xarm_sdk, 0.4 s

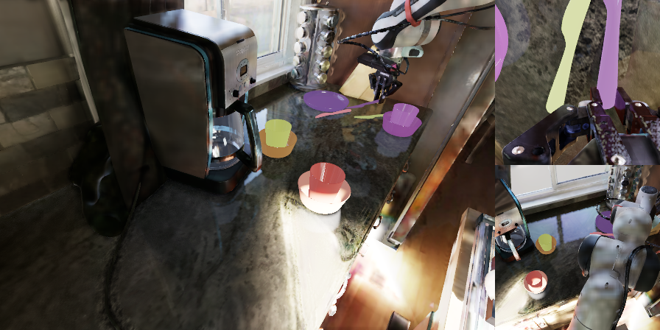R 491 -524 51, -3 -9 -100, 92 -40 0, 20. Camera 263 537 442, 51 -61 -61, -75 -66 2
arm.set_servo_cartesian([491.4, -524.0, 51.2, 179.7, 5.5, 66.7])
arm.set_gripper_position(198)

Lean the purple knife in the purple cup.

arm.set_servo_cartesian([490.4, -519.9, 64.8, 180.1, 5.1, 67.0])
arm.set_gripper_position(4)
